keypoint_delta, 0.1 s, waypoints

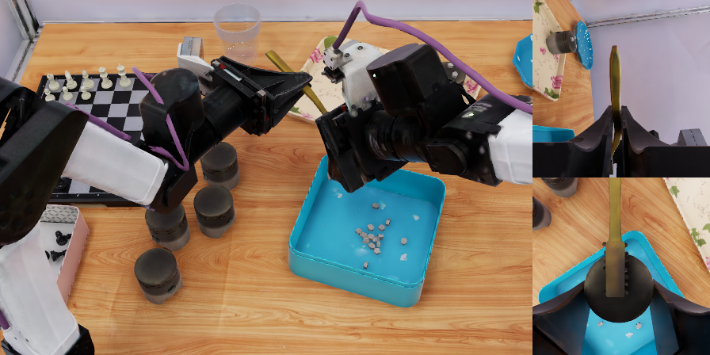R 79 630 531, -46 64 62, 80 0 60, 56. L 13 572 620, 68 -1 74, 8 -99 -10, 7. Camera 765, -4 78 62, 100 5 0

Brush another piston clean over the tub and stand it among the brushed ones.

R496501497513500510489500490 L445482535464506529464492527
